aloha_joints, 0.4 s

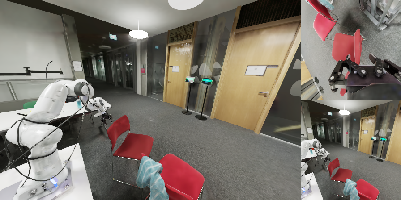R joints 39 38 8 -102 -35 122 22, 479 377 797, 17 -41 -90, -71 58 -40, 74. Camera 160 -710 1439, 64 70 -30, 74 -67 2
[0.675, 0.656, 0.147, -1.772, -0.609, 2.136, 0.377, 0.85]

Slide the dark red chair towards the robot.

[0.646, 0.716, 0.125, -1.827, -0.672, 2.253, 0.415, 0.80]
